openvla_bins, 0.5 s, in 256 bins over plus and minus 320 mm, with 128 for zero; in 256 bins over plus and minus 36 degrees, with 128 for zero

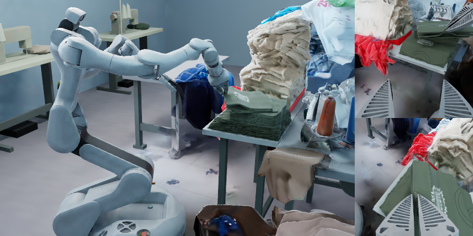R 243 -135 2131, 31 53 79, 92 -36 -12, 9. L -15 -171 2291, 76 61 21, -2 35 -94, 119. Base. Camera 806, 0 -94 -34

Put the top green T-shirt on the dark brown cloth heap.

123 133 130 130 133 122 81 128 128 128 128 128 128 253 128 128 128
